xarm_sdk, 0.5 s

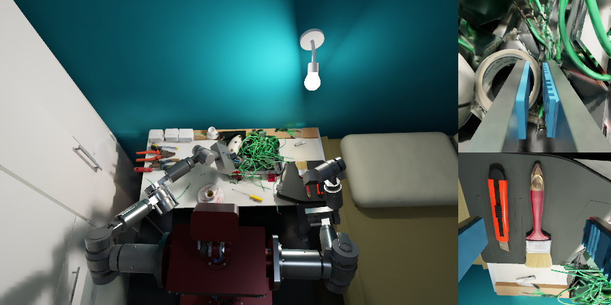R 378 -392 168, 17 2 -98, -11 99 0, 73. L 531 -45 43, 21 -58 -79, -94 -35 1, 9. Camera -116 -49 1344, 48 3 -88, 4 -100 -2
right.set_servo_cartesian([378.3, -392.2, 167.6, 179.9, 10.0, -173.5])
right.set_gripper_position(839)
left.set_servo_cartesian([531.1, -45.0, 42.7, 179.5, -38.0, -69.4])
left.set_gripper_position(106)

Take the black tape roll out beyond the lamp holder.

right.set_servo_cartesian([380.5, -391.5, 168.0, 180.1, 10.0, -173.1])
right.set_gripper_position(846)
left.set_servo_cartesian([499.1, 1.9, 101.9, 179.5, -38.2, -69.5])
left.set_gripper_position(0)
